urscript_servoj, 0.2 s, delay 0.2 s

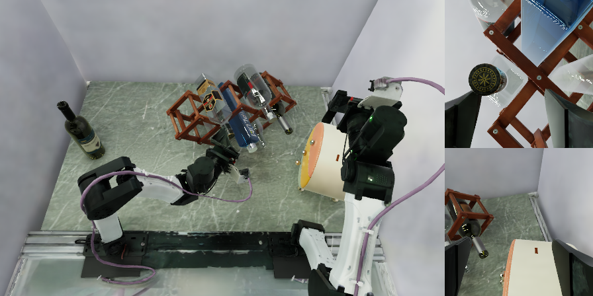R joints -13 49 77 -35 0 0, 262 -365 422, 97 -22 -11, -22 -98 -1, 87. L joints -63 101 43 55 -30 92, 311 -46 193, 84 -54 -4, 0 6 -100, 69. Camera -191 -10 947, 52 -4 -85, 0 -100 4
servoj([-0.2224, 0.8558, 1.3492, -0.6132, 0.0019, -0.0073]) # right
rq_move(0) # right
servoj([-1.1026, 1.7640, 0.7535, 0.9651, -0.5189, 1.6098]) # left
rq_move(51) # left

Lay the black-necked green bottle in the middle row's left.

servoj([-1.1041, 1.4146, 0.6071, 0.6179, -0.5980, 1.3401]) # left
rq_move(50) # left
